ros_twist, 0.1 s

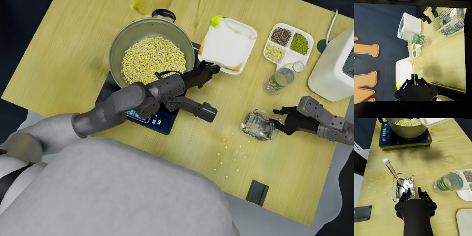R 367 -254 107, 7 72 -69, 100 -9 0, 26. L 413 -23 196, 71 -58 -39, -47 2 -88, 3. Camera 133 -8 887, 14 6 -99, 37 -93 0

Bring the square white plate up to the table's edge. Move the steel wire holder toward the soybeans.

right_twist: {linear: {x: -0.002, y: -0.042, z: 0.035}, angular: {x: 0.00, y: 0.00, z: 0.00}}
right_gripper: {position: 0.026}
left_twist: {linear: {x: -0.014, y: -0.057, z: -0.002}, angular: {x: 0.07, y: 0.05, z: -0.14}}
left_gripper: {position: 0.000}
